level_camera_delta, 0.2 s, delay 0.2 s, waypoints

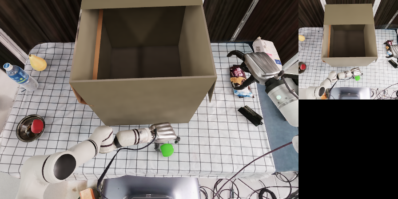R 288 574 352, -58 79 22, -21 -40 89, 105, tips -18 63 141, -24 158 141, -27 81 82, -41 81 70, -57 80 61. L 64 839 141, 16 93 -34, 91 0 42, 74, tips -16 76 134, -7 138 149, 9 80 89, 27 80 84, 43 78 76. Camera 882, -1 92 40, 100 2 0

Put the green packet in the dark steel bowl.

R500500500500500500501i500501500 L499515497499501500507t500500500i500500500
